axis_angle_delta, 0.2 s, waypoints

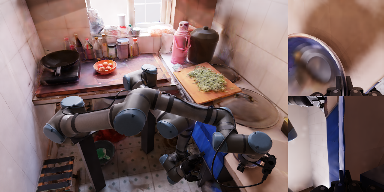R -569 -231 -121, -31 -49 81, -38 -72 -58, 3. L -767 -218 34, 5 -35 -94, -16 92 -35, 9. Camera -824 473 846, 60 -51 -62, -65 -76 0

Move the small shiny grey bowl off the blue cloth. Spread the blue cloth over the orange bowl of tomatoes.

right position: 0.1 0.0 -0.3; rotation: 0.19 -0.97 -0.13 0.5; gripper: 0.0
left position: 0.0 0.3 -0.4; gripper: 3.6
